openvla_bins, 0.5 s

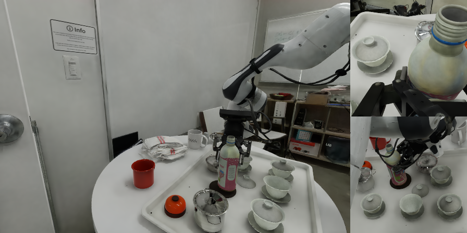R 189 161 599, -33 71 -62, -92 -11 37, 67. Camera 435, 2 -97 -26

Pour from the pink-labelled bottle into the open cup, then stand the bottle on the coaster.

128 128 128 128 127 128 81
